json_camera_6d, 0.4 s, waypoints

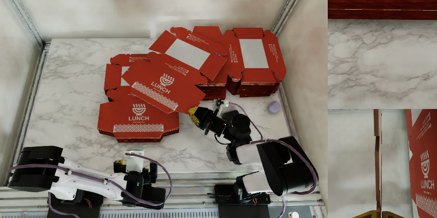R 101 11 902, -85 -46 26, 0 50 87, 1. L -97 195 883, -1 -34 94, 100 2 1, 93. Camera 967, 2 -46 -89
{"right": {"position": [0.101, 0.011, 0.902], "rotation": [0.525, -0.739, 0.422, 0.000, 0.496, 0.868], "gripper": 0.001}, "left": {"position": [-0.097, 0.195, 0.883], "rotation": [0.019, -0.939, -0.344, 1.000, 0.016, 0.011], "gripper": 0.093}}

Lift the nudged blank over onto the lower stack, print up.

{"right": {"position": [0.054, 0.073, 0.895], "rotation": [-0.035, -0.898, 0.438, 0.020, 0.437, 0.899], "gripper": 0.000}, "left": {"position": [-0.097, 0.194, 0.883], "rotation": [0.019, -0.939, -0.344, 1.000, 0.016, 0.011], "gripper": 0.093}}
